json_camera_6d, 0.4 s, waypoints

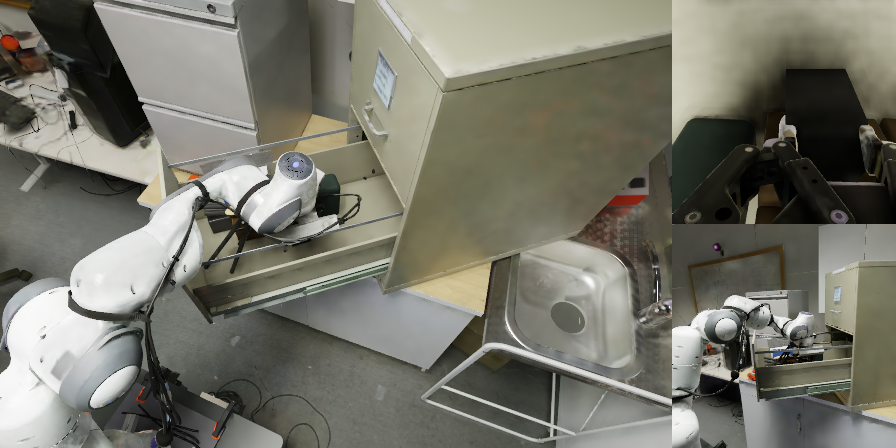R -106 9 1093, -8 33 94, -95 27 -17, 50. Camera 1115, 2 -56 -83
{"arm": {"position": [-0.106, 0.009, 1.093], "rotation": [0.307, 0.905, -0.293, -0.948, 0.266, -0.174], "gripper": 0.050}}

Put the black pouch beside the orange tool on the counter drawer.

{"arm": {"position": [-0.098, 0.019, 1.078], "rotation": [0.308, 0.821, -0.481, -0.951, 0.252, -0.179], "gripper": 0.010}}
